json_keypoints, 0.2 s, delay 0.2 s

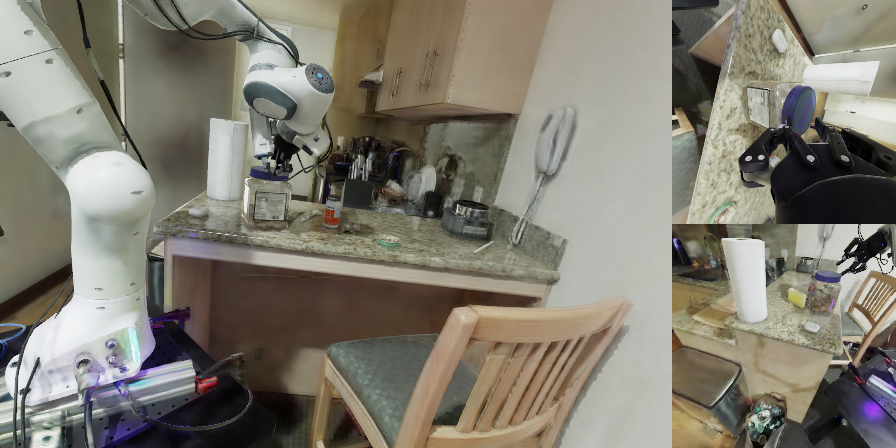R 448 101 195, 33 69 -64, 26 59 77, 45. Camera -199 -658 336, 75 60 -28, 65 -75 15
{"arm": {"points": [408.5, 17.5, 271.8, 439.1, 81.6, 169.7, 456.3, 119.9, 219.8]}}

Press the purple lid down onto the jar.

{"arm": {"points": [403.8, 11.0, 271.5, 433.7, 75.3, 169.4, 451.1, 113.2, 219.0]}}
